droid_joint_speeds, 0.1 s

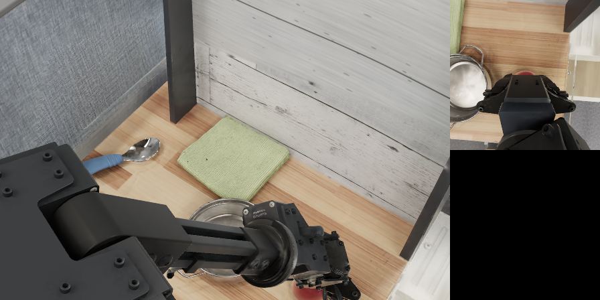R joints -17 13 37 30 20 -50, 306 -75 28, 35 3 -94, 8 -100 0, 39. Camera 35 -158 612, 48 36 -80, 59 -80 0

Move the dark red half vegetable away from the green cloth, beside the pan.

[0.00, 0.00, 0.01, 0.01, 0.00, -0.01, 0.41]
